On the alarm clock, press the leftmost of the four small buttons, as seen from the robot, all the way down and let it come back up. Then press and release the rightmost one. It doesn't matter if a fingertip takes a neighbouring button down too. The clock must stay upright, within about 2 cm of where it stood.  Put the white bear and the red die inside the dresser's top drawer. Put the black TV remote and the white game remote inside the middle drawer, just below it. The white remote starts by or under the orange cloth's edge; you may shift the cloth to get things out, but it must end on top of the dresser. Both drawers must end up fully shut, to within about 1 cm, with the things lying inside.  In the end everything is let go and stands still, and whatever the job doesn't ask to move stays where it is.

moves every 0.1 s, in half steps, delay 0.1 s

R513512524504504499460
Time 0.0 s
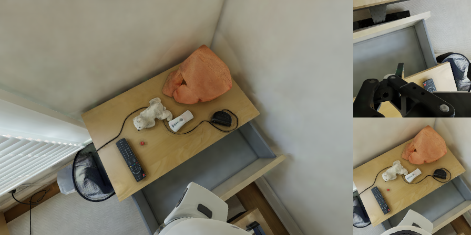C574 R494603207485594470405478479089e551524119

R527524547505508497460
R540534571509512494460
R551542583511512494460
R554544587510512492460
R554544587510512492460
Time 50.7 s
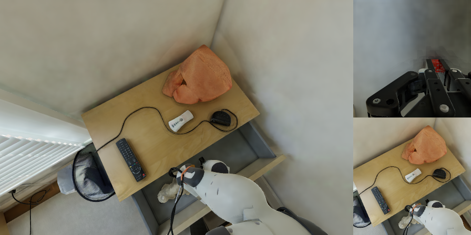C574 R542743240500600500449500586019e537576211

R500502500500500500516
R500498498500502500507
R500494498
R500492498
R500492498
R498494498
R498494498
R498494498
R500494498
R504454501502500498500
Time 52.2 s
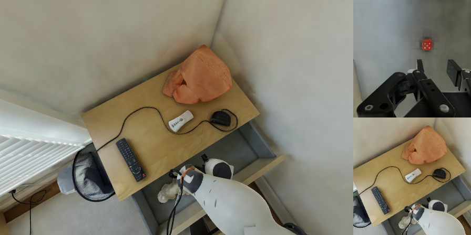C574 R546730244506600505448499586040e532565205

R498362482502502491500
R505368474503502493500
R521368473502502491500
R548388465495502495460
R557406459488502503460
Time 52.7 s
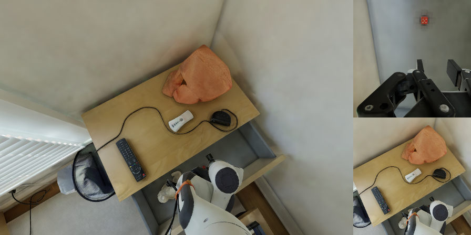C574 R550704244515599508449500586038e520545188

R560428454483502508464
R572448454484502510474
R575460457484500510484
R571468458484498510494
R574474462484496512500
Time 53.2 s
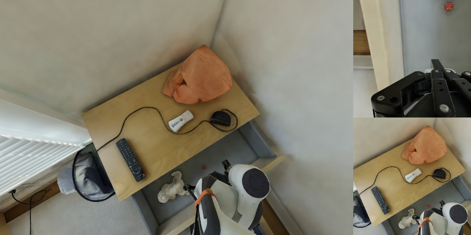C574 R564693236513599498452508587000e524537178

R578476465482494512500
R581478468482494512500
R582482474486494513500
R584488480491494514500
R586494481493494516500
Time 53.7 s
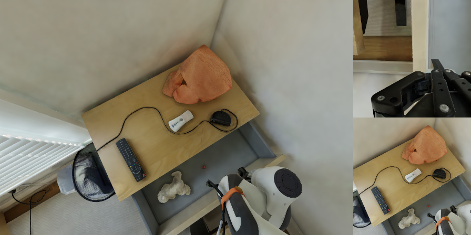C574 R579692226507599487452515587000e532536179

R584512484492494518500
R579530489492494520500
R576546494492494520500
R550570512492494518500
R523588530494494518500
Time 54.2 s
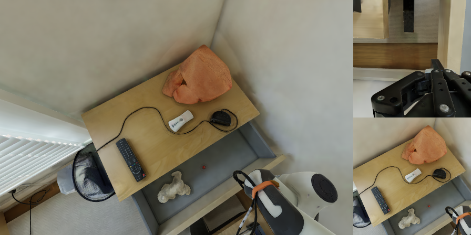C574 R594694218496598482451514586000e541538183

R498574549498494517500
R486552558501494514500
R483528563507496513500
R481510565511498512500
R474502577518500515500
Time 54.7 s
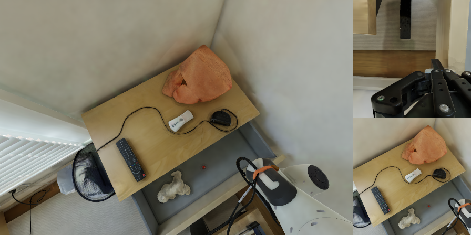C574 R594704221489597480449512585000e545546192

R463498594524500517500
R451498613533502519500
R444498627541502520500
R439496634547504520500
R439494634551504518500
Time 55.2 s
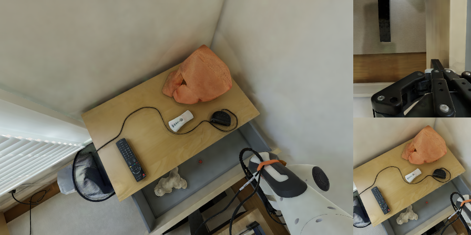C574 R588706232480598493452496588000e549547193

R441494632551504518500
R444496629550504516500
R445508624552502513540
R449520624555502510540
R451534621555500508540
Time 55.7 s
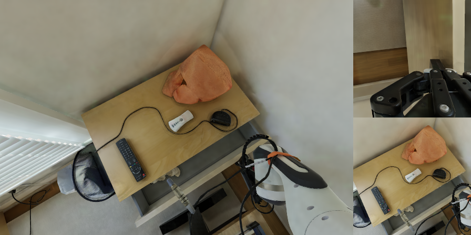C574 R578707249470593522459466585008e555548193

R451544621555500507540
R453546621546500502540
R454542616537498502540
R458534607529496502540
R462526598523496501538
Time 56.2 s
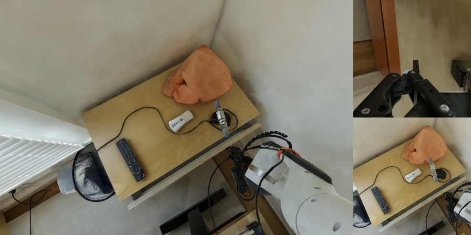C574 R570712263468583546462444574055e559555197

R469520584518498500528
R475512575516498499519
R476508569514498499509
R479506562512498499500
R477508556512498497500
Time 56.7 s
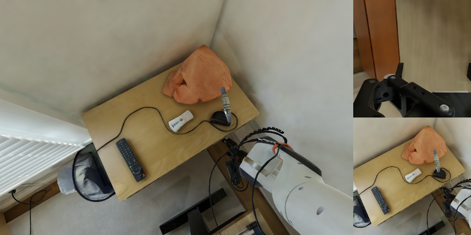C574 R566715272467579551462439570088e559559201

R479508556512498497500
R479508554510498498500
R479508554510498498500
R479508554510498500500
R479508554510498500500
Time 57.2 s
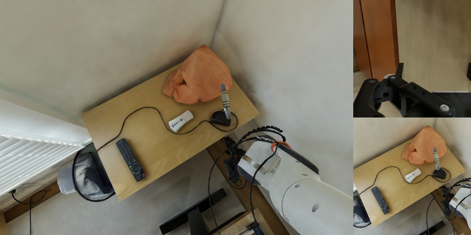C574 R565715274467579552462438569088e559560201

R479508554510498500500
R479506554510498500500
R479506554510498500500
R479506552510498500500
R479506552510498500500
R479504552510498500500
R479504552510498500500
R491524533515496495500
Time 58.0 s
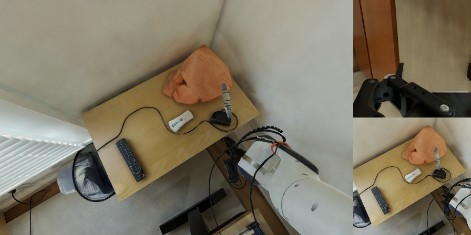C574 R565715274468579553462438569088e559561202

R501542514520496489500
R513560495523496485500
R523576475522496481500
R524592470519496486476
R522600477517496492476
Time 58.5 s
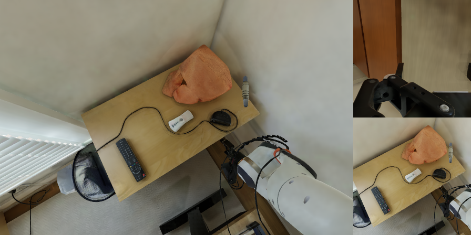C574 R566722272471575560459434563087e560565204

R513606493515496501479
R508610510515496505489
R507614523516496509500
R506616527516496509500
R506616527517496513500
